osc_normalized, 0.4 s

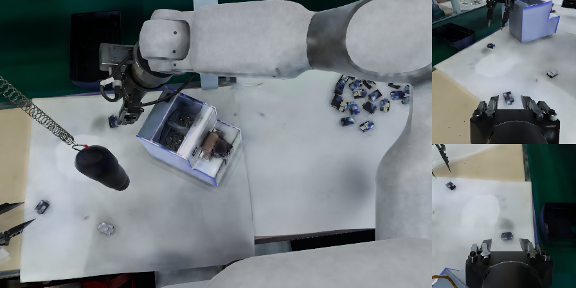R 459 202 80, -1 49 -87, 100 2 0, 57. L 263 421 49, 42 -65 -64, -84 -55 1, 45. Camera 121 23 879, 28 -3 -96, -12 -99 0

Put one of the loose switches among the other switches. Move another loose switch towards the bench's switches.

[0.004, 0.034, -0.061, 0.007, 0.006, 0.047, -0.27, -0.004, -0.006, -0.007, 0.000, -0.001, -0.012, -0.02]
